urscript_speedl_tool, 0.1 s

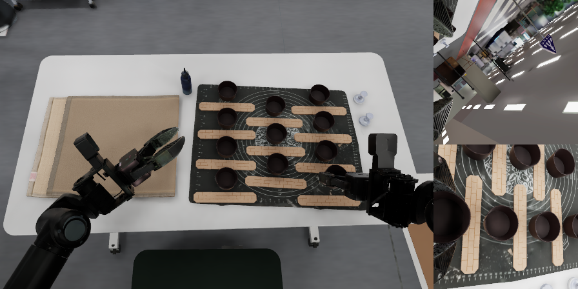R 344 788 234, -10 88 47, 99 10 3, 61. L -60 639 291, 80 -19 57, 27 -73 -62, 79. Camera 854, 2 93 38, 100 -2 0

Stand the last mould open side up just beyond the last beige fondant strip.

speedl(in_tool([-0.034, -0.011, 0.015, -0.04, -0.01, -0.08]), a=5) # right
rq_move(117) # right
speedl(in_tool([0.000, 0.000, 0.000, 0.00, 0.00, 0.00]), a=5) # left
rq_move(37) # left
